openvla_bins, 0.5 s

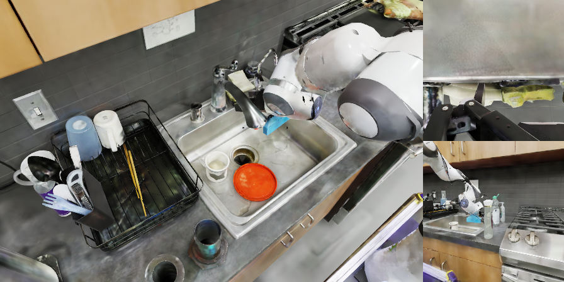R 114 -165 1080, -57 -20 80, -77 48 -43, 88. Camera 875, 0 -63 -78

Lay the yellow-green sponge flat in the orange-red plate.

120 120 135 128 128 128 254
